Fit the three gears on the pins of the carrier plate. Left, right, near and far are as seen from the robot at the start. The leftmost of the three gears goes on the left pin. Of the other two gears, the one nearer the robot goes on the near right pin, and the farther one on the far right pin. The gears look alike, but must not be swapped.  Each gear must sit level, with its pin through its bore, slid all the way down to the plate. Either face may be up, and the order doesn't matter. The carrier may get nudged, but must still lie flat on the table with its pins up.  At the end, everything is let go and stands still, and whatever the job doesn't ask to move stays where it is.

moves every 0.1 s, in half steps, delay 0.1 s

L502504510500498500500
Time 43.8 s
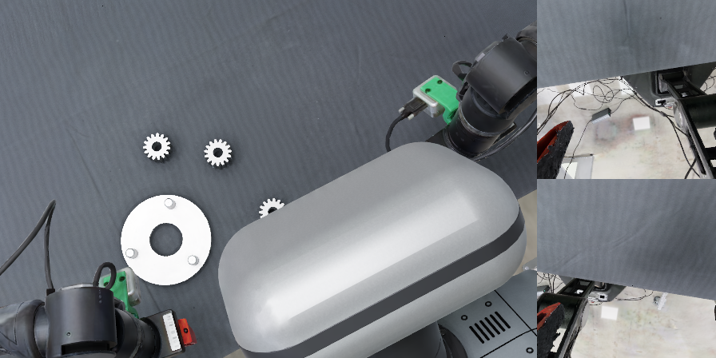C581 R570723291502599484582508556093 L471715227513597481594494533093

L510514537501488503500
L524528571501478503500
L542544601499472502500
L561556617498466504500
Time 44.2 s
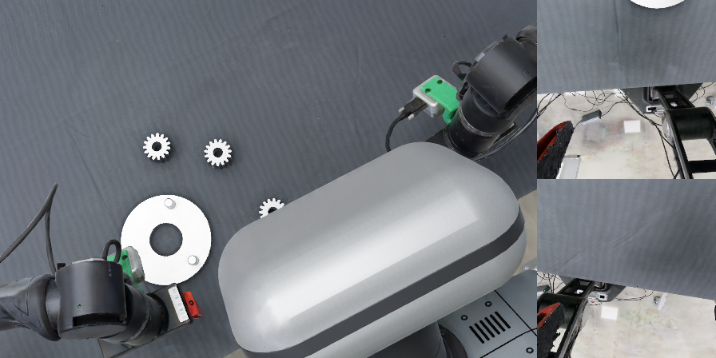C581 R570723291502599484582508556093 L474718237514598483590495544093

L581564623498464504500
L598568620498464504500
L609568611496464503500
L613560595497466501500
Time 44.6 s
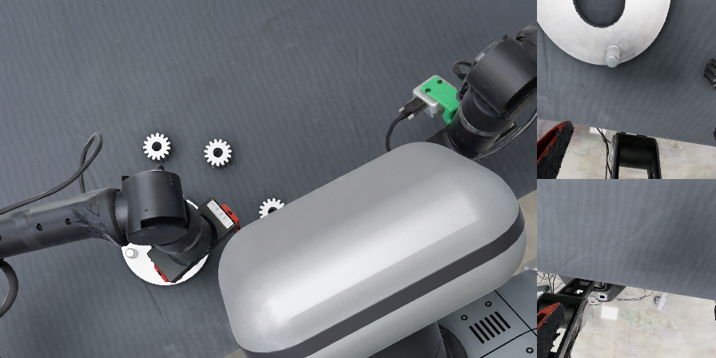C581 R570723291502599484582508556093 L492733265515598487570499571093

L604550574499470502500
L583538552499478502500
L555524528498488499500
L524510510
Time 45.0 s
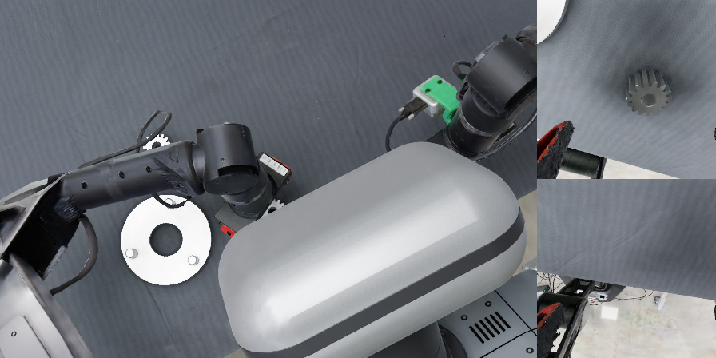C581 R570723291502599484582508556093 L507740276517598488558500581093

L505504503
hold
L496502503
L496502503
L496502503
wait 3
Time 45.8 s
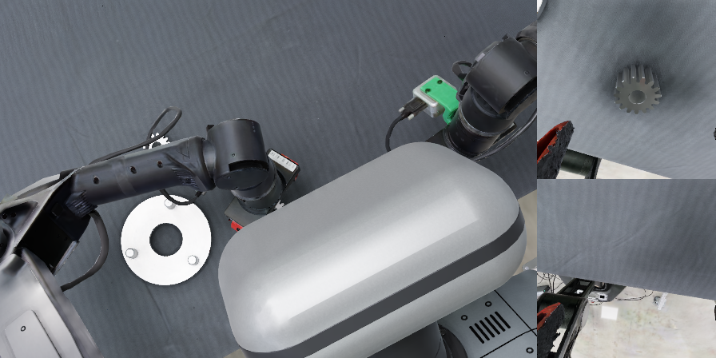C581 R570723291502599484582508556093 L509741277517598488557500582093

hold
L501512498502506501468
L500524496502510501468
L502526492497512501481
L501526494497508501500
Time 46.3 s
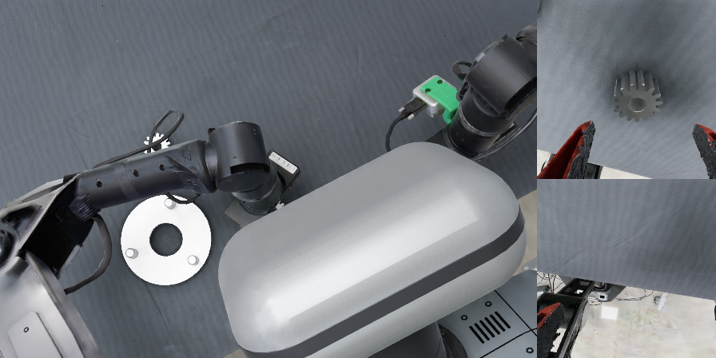C581 R570723291502599484582508556093 L508744276516598488560500580063

L504526497500506500500
L503530495500506500500
L502522496
L504520497
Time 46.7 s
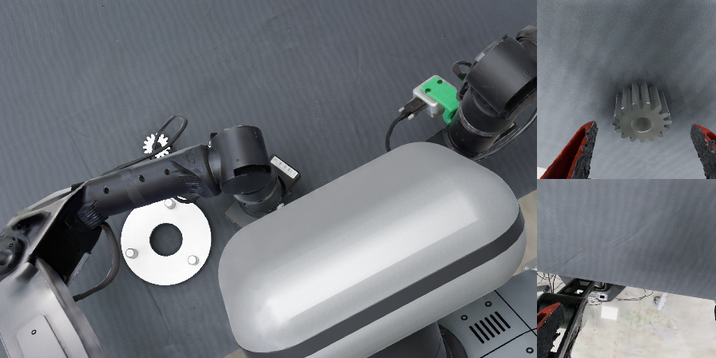C581 R570723291502599484582508556093 L508749276516598487563500578061

L502522501
L503520499
L504516497
L503508499
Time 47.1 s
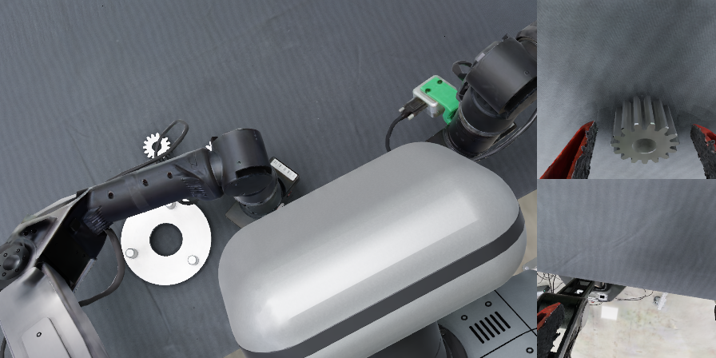C581 R570723291502599484582508556093 L508753276515598487563500578061

L504504497
L503500499501502498461
L503500499501502498462
L502500501500502500476
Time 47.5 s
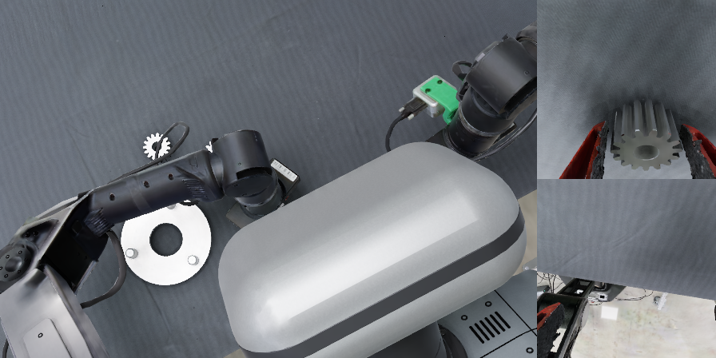C581 R570723291502599484582508556093 L508754276515598487563500578044

L502500501500502500482
L502500501500502500482
L500500500500502500482
L500484500
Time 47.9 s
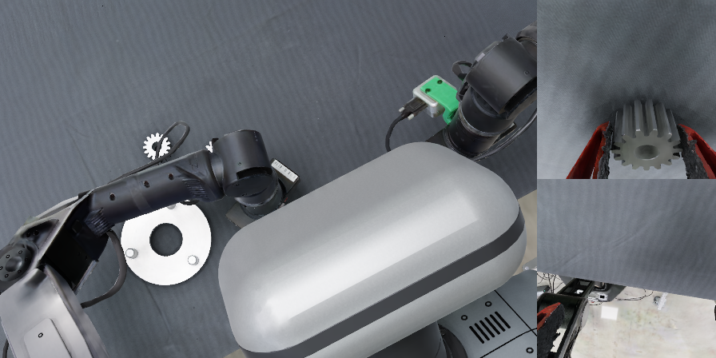C581 R570723291502599484582508556093 L508754276515598487564500577042

L500468500
L498448499
L495436502
L488442501
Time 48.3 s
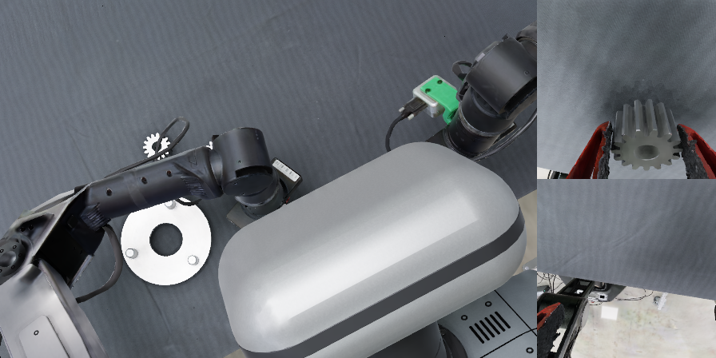C581 R570723291502599484582508556093 L509748275516598486564500577042

L485454499
L487474500
L490490502
L496496500
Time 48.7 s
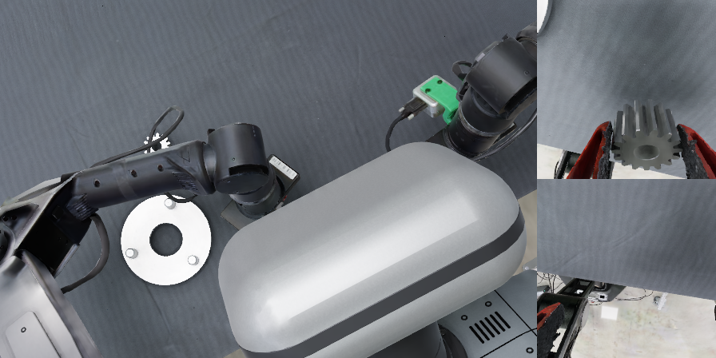C581 R570723291502599484582508556093 L508741275515598487564500577042

L497496501
L497496501
L496496500
L497496501
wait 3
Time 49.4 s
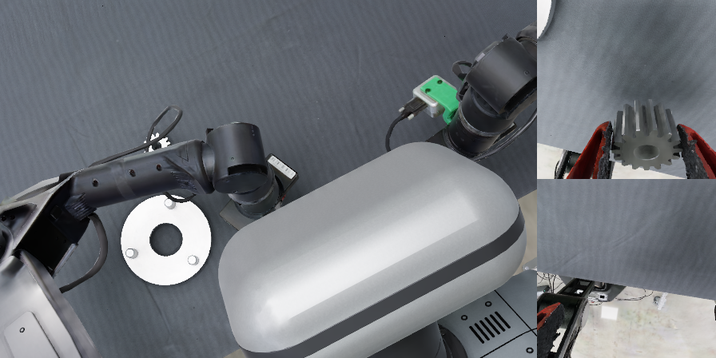C581 R570723291502599484582508556093 L507741275515598487564500577042

hold
L486500493500498500490
L452504480500496500490
L409506462500490500490
L380506445500486500490
L377504434499486502490
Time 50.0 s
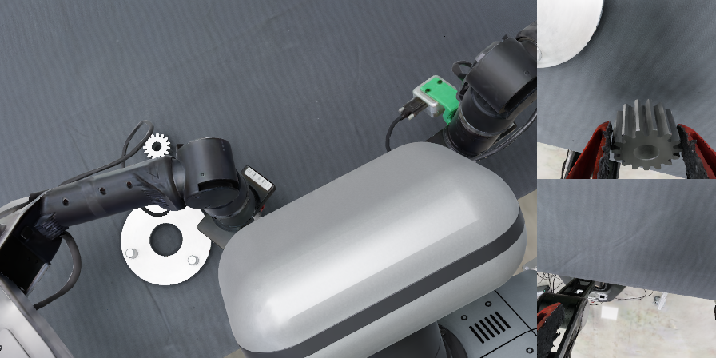C581 R570723291502599484582508556093 L494741268517598488561500579042

L398500436499488502490
L436498454500492500490
L473500479
L496502495
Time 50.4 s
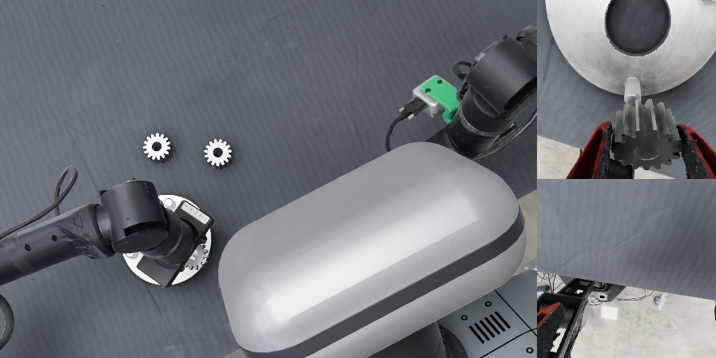C581 R570723291502599484582508556093 L479740259516598488556501583042

L504504500
L503504499
L503504499
L504502500
L503502499
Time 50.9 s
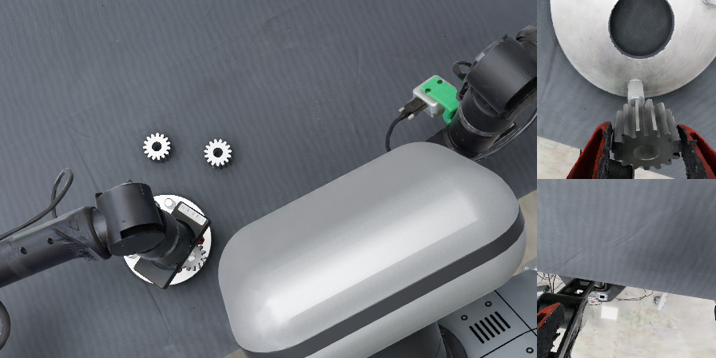C581 R570723291502599484582508556093 L479740259516598489556500583042

hold
L501504498
L499506497
L497506496
L496506498
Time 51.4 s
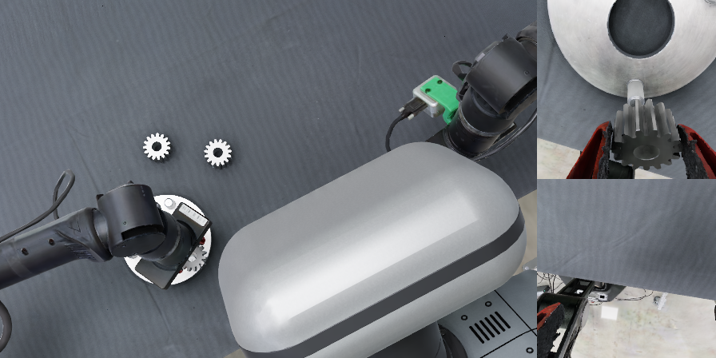C581 R570723291502599484582508556093 L479741259516598489556500583042

L496506498
L496506498
L496506498
L496506498
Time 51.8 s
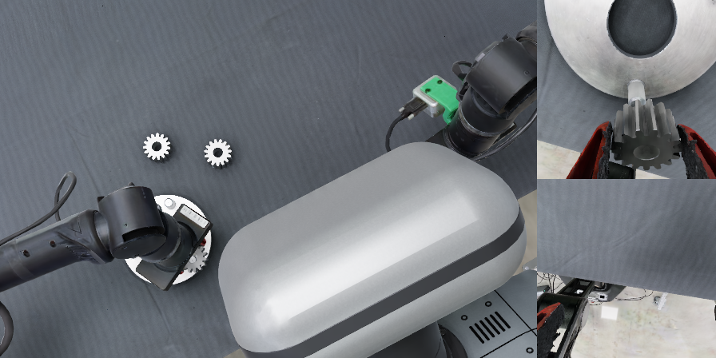C581 R570723291502599484582508556093 L479742258517598489557500582042

L496504500
L496504500
L496506500
L496506500
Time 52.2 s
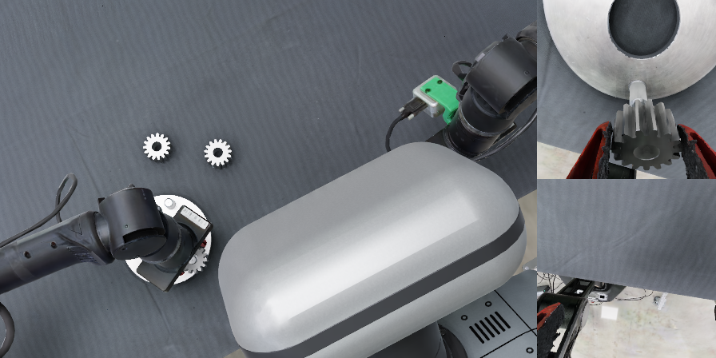C581 R570723291502599484582508556093 L479743258517598489557500582042

L496506498
L496506498
L496506500
L496506500
